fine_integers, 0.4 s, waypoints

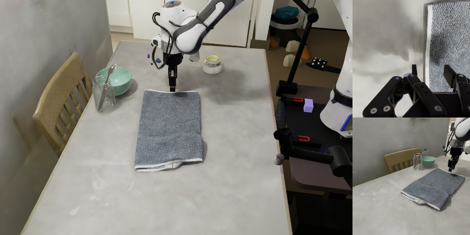R 633 -127 46, -1 0 -100, -11 99 0, 50. Camera 482 1018 862, 9 -75 -65, -99 -12 0
63287,-12711,4584,1719,-31274,-40,5009

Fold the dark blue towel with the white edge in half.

63429,-12712,1817,1693,-31321,3,5014
